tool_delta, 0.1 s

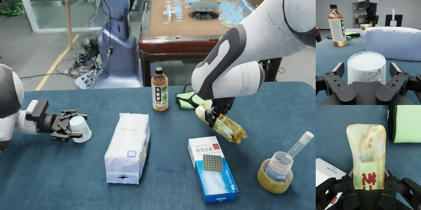R 197 607 606, 0 100 2, 76 -1 65, 48. L -302 622 611, 98 17 3, 3 0 -100, 85. Camera 676, -2 65 76, 100 3 0

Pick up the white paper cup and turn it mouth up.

R491493483501497500499 L500500500
